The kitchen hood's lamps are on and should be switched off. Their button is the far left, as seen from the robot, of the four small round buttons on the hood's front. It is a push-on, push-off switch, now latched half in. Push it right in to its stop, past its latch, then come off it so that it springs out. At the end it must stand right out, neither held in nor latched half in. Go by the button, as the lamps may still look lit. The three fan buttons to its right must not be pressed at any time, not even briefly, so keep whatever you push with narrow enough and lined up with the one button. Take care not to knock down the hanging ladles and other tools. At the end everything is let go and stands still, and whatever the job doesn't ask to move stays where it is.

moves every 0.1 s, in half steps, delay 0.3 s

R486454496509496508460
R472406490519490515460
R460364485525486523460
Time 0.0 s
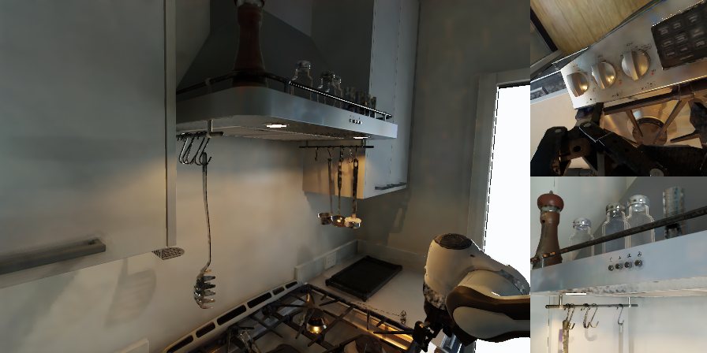C505 R621629419515594530408524468088e663542293

R453340474531482529460
R457334466529480530460
R460336461528480529460
R460340461527478527460
R460342463527478527464
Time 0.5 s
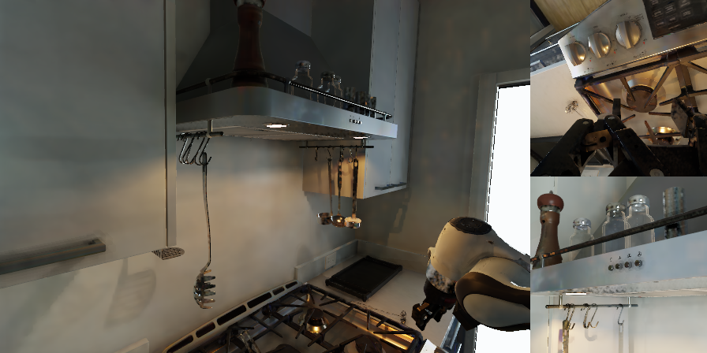C505 R613609420502589545408519466046e669548286

R461346465527478527473
R458346468527478527483
R457346472527478527493
R453344474527478527500
R453344477528478529500
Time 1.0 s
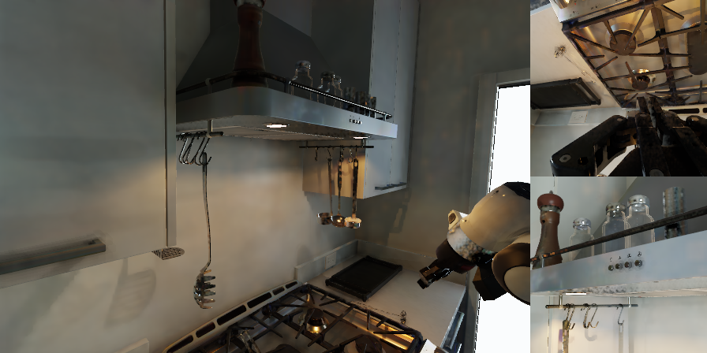C505 R605579415482577561409511460000e679557277

R452344478529478527500
R453344480529476527500
R453344480528476526500
R453342480528476526500
R452342481528478526500
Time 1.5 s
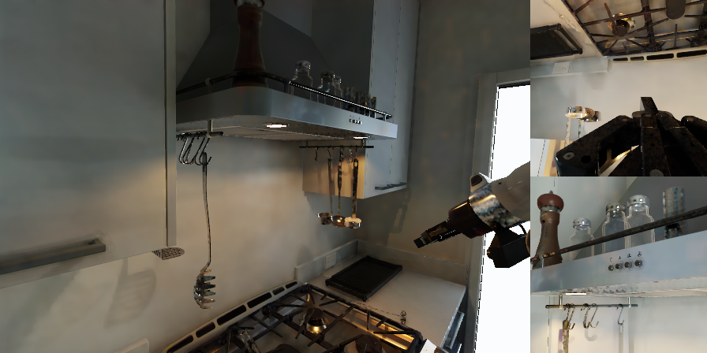C505 R597549411463559572412504452000e685561277

R450342485530478525500
R447342488530478525500
R447342491530478525500
R445342492530478525500
R445340492528478523500
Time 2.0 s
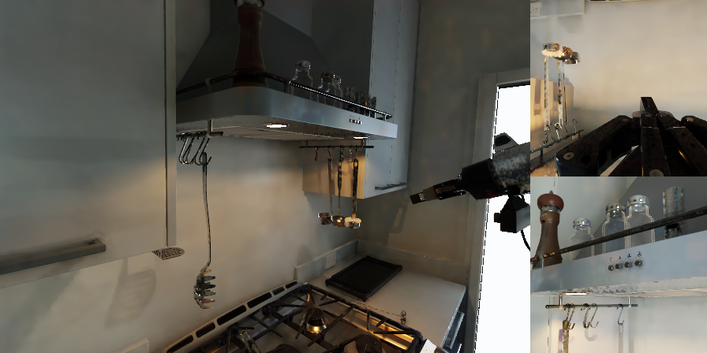C505 R589520406447536577418500443000e688560280

R445340492528478523500
R444338493528478523500
R445336495530478525500
R457384500522484516500
R471430507512488508500
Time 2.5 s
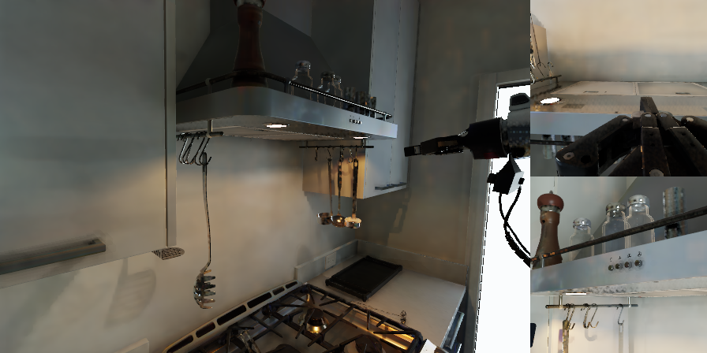C505 R581491402435511575425499434000e688554287

R482468510507494502500
R491482508503496500500
R494488505
R495490504
R495494504
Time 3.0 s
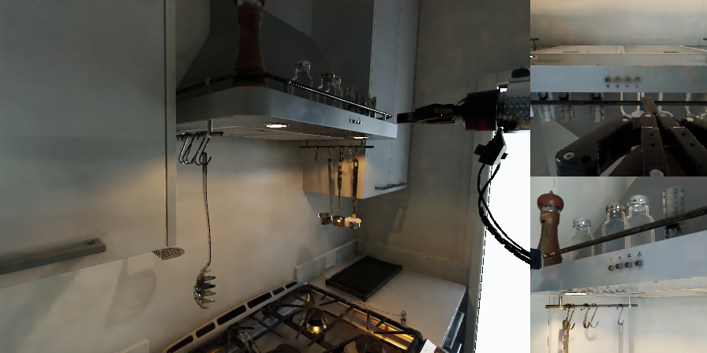C505 R576477401430501572428499430000e686549293

R497498503
hold
hold
hold
hold
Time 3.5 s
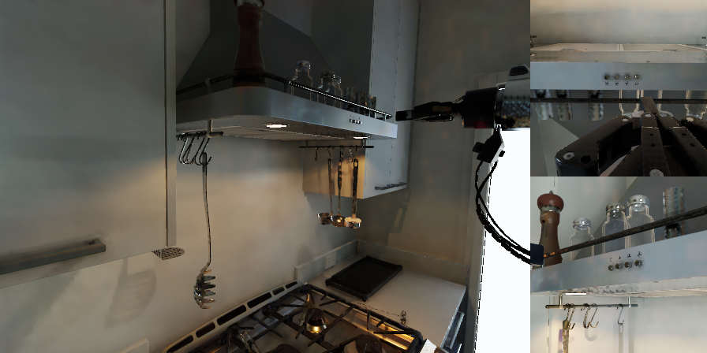C505 R576476402429500571429500429000e686549294

hold
R480500517
R459502536
R439502551
R427502562
R422498566
R422496563
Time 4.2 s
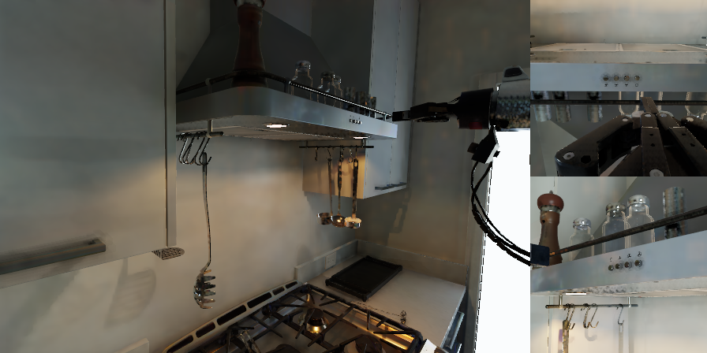C505 R573477405429500571429500429000e684546296

R434492555
R446490545
R461490534
R470490526
R479492518
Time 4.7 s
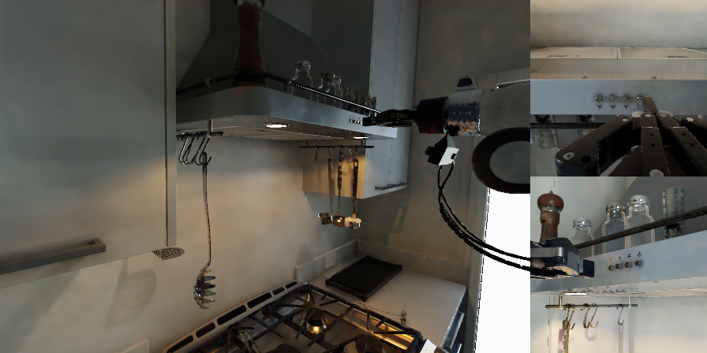C505 R560478416429501570430500429000e676540305

R485492516
R489494512
R492494509
R494496508
R492498509
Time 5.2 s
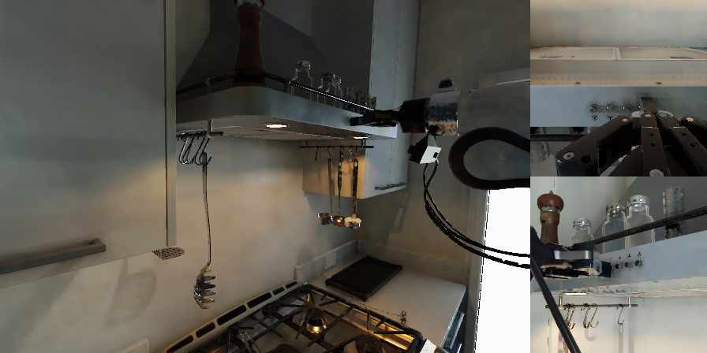C505 R555477420428501570430500428000e672537309

R492498509
R492498509
R492498509
R492498509
R503498497
R515500487
R536508471
R554516461
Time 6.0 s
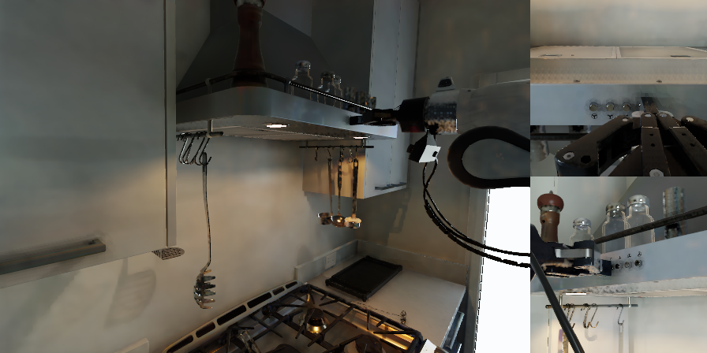C505 R555477420429500570430500429000e672537308

R564524455
R568536456
R565544462
R559546467
R550544472
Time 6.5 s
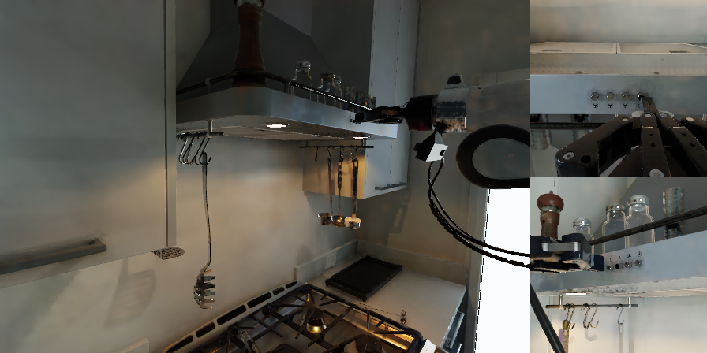C505 R560476416429498570430500429000e674539306

R543540476
R538538477497500497540
R535536480497498497540
R534536478497498497540
R534534478497498497540
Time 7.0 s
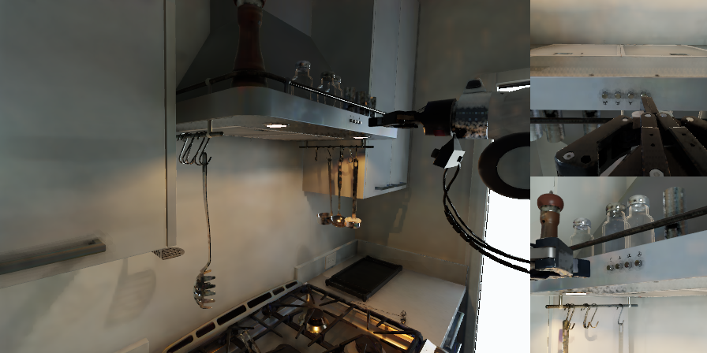C505 R566479413430499571429500430004e679542301

R528530481499498498540
R524528482499498498540
R520524483499498498540
R517522485499498498539
R515520487499498498530
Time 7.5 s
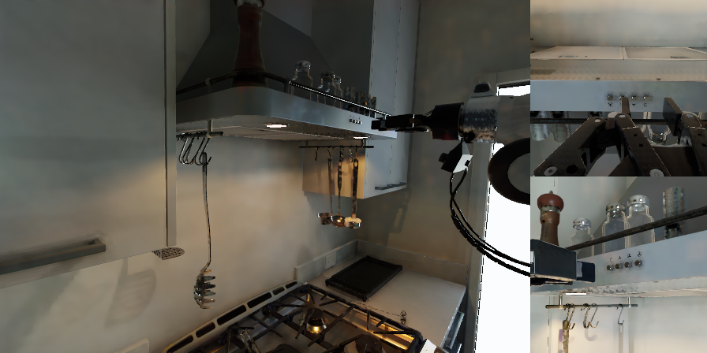C505 R568481412430499571429500430049e681544299

R515520487499498498521
R514518488499498498512
R511512488
R506508492
R503504497
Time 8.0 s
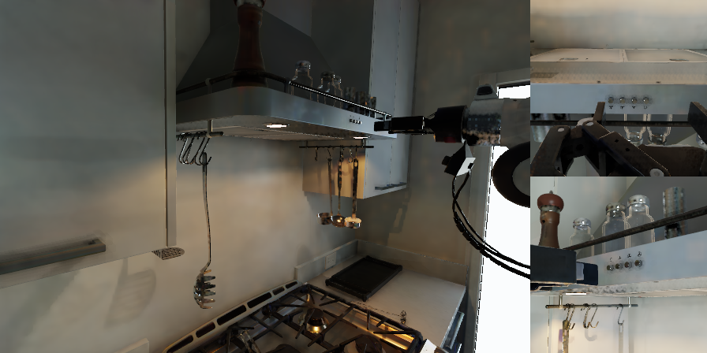C505 R570483411429499571429500429088e683545298

hold
R497500505
R495498504
R495498504
R495498504
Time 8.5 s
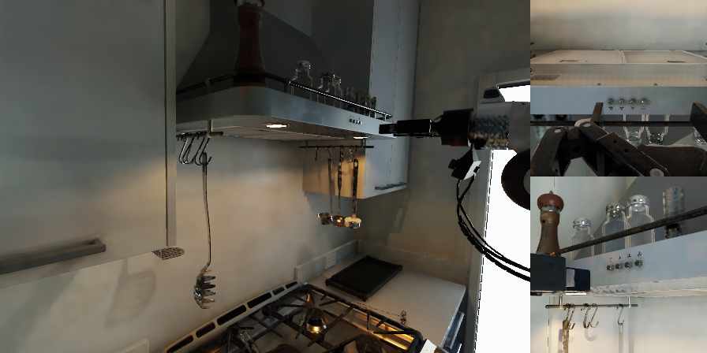C505 R571484410429499570430500429088e685546297

R497496503
R497496503
R497494503
R497494503
R498494501
R498496501
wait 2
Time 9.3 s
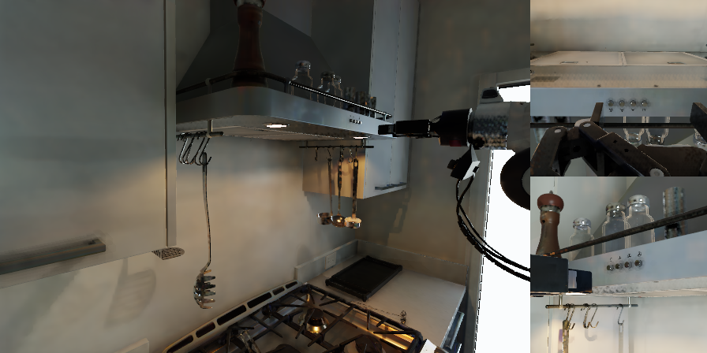C505 R571484410429500570430500429088e684546297

hold
hold
hold
hold
hold
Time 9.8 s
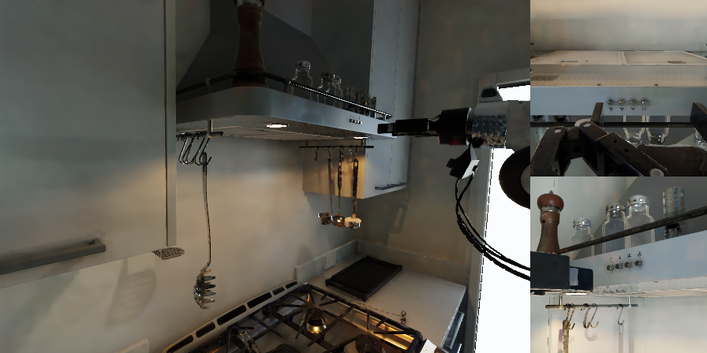C505 R570484410429500570430500429088e684546298

hold
hold
hold
hold
hold
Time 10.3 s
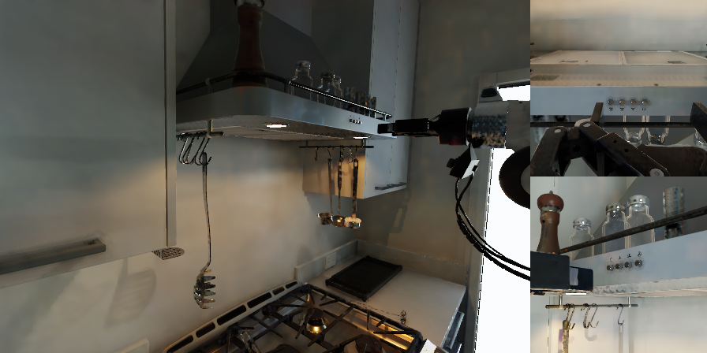C505 R570484410429500570430500429088e684546298

hold
hold
hold
hold
hold
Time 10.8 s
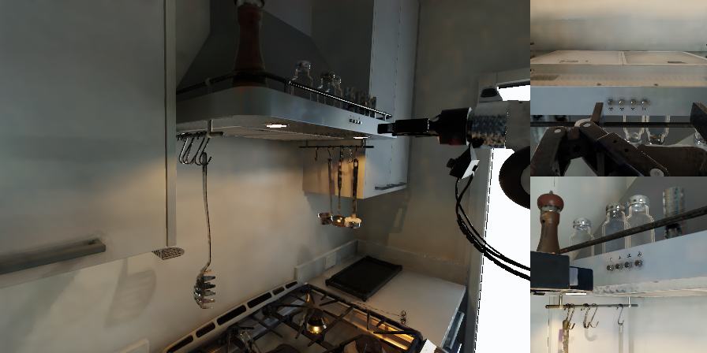C505 R570484410429500571429500429088e684546298

done
